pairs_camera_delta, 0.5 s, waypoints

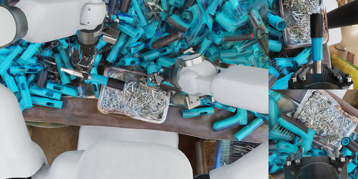R 72 -56 1154, -32 -9 94, -89 36 -27, 50. L -162 -46 1166, -12 59 80, -23 76 -60, 21. Camera 1260, 0 -16 -99

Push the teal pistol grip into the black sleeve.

R: position x=+7 y=-3 z=+13 rotation rx=-0.9 ry=+2.0 rz=+11.8 grip=+1 | L: rotation rx=+0.0 ry=+0.0 rz=+0.1 grip=-21
